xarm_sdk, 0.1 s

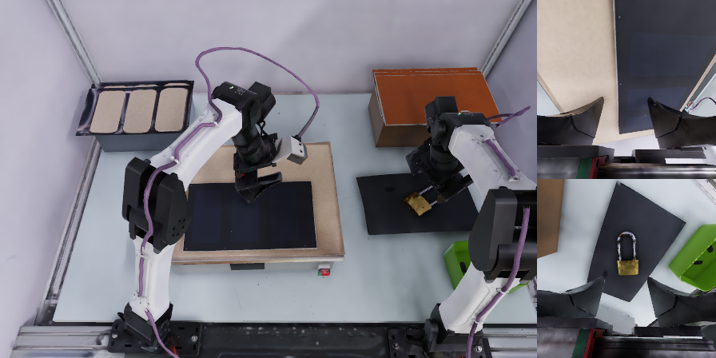R 354 -322 111, 19 -32 -93, -86 -51 0, 86. L 323 104 145, -12 -29 -95, -98 -9 16, 86. Camera -169 34 937, 54 3 -84, 4 -100 -2
right.set_servo_cartesian([354.4, -322.3, 110.7, 179.7, -21.8, -59.2])
right.set_gripper_position(850)
left.set_servo_cartesian([323.1, 103.7, 145.2, 170.7, -15.9, -82.4])
left.set_gripper_position(850)

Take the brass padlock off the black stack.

right.set_servo_cartesian([347.9, -320.8, 68.8, 179.9, -21.8, -56.4])
left.set_servo_cartesian([315.7, 101.7, 147.4, 169.1, -15.6, -83.5])
